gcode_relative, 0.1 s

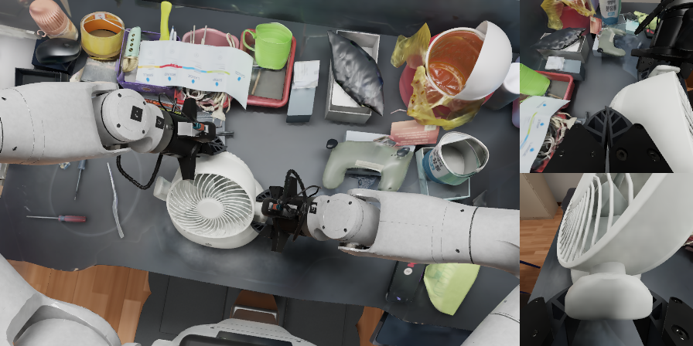R 253 26 74, 4 68 -73, 100 -6 0, 41. L 357 117 163, 12 -56 -82, -99 -16 -3, 0. Camera 159 9 1038, 18 3 -98, 15 -99 0

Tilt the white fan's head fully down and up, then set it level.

T1 G91 G1 X0.0 Y0.0 Z0.0 A0.0 B0.0 C0.0 S0.0
T2 G91 G1 X0.6 Y-0.2 Z-2.1
